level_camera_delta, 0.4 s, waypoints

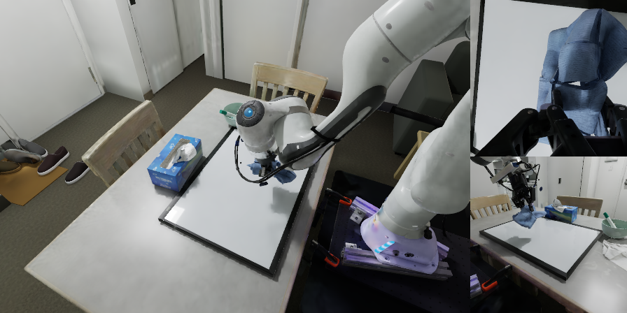R 125 647 595, 28 90 35, -25 42 -87, 41. Camera 799, 0 71 70, 100 0 0

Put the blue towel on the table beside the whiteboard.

R397505358500504499460
